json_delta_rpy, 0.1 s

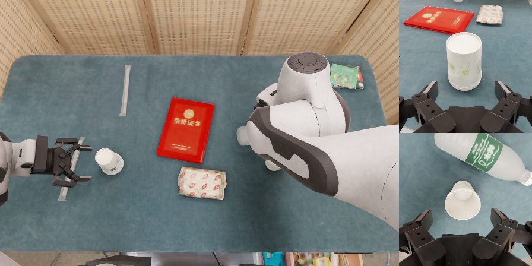R 415 -226 145, -16 -14 -98, 67 -74 0, 85. L 352 348 54, 16 -78 -60, -98 -19 0, 85. Camera 157 2 874, 36 1 -93, 6 -100 1

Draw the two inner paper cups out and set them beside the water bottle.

{"left": {"position": {"x": 0.5, "y": 0.3, "z": 0.5}}}
